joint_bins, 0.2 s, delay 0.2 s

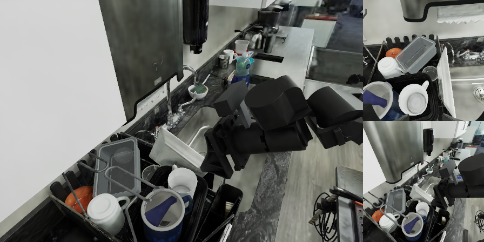R joints 27 120 129 -44 22 19, 519 201 432, 85 1 -53, -3 -100 -6, 52. Camera 420 497 784, 40 -68 -61, -87 -49 -2

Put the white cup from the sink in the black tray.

128 128 129 127 128 128 179
